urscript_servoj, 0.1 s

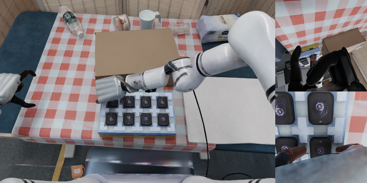R joints 93 -94 0 -70 -106 30 -8, 345 99 79, 0 0 -100, 0 100 0, 54, tips -6 86 133, -13 129 157, -17 76 90, -33 82 79, -47 83 64. L joints -12 -69 -2 -90 81 74 6, 353 380 132, 31 -66 -68, 94 9 34, 98, tips 32 70 140, 41 157 143, 33 86 79, 49 84 69, 60 88 52. Camera 13 15 723, 50 -2 -87, 0 -100 2
servoj([1.6144, -1.6452, 0.0030, -1.2227, -1.8535, 0.5171, -0.1353]) # right
rq_move(120) # right
set_thumb([-0.006, 0.086, 0.133]) # right
set_index([-0.013, 0.129, 0.157]) # right
set_middle([-0.017, 0.076, 0.090]) # right
set_ring([-0.033, 0.082, 0.079]) # right
set_little([-0.047, 0.083, 0.064]) # right
servoj([-0.2039, -1.2098, -0.0346, -1.5724, 1.4082, 1.2930, 0.1096]) # left
rq_move(0) # left
set_thumb([0.032, 0.070, 0.140]) # left
set_index([0.041, 0.157, 0.143]) # left
set_middle([0.033, 0.086, 0.079]) # left
set_ring([0.049, 0.084, 0.069]) # left
set_little([0.060, 0.088, 0.052]) # left

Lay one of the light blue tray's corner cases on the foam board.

servoj([1.6108, -1.6529, 0.0020, -1.2147, -1.8540, 0.5192, -0.1381]) # right
rq_move(128) # right
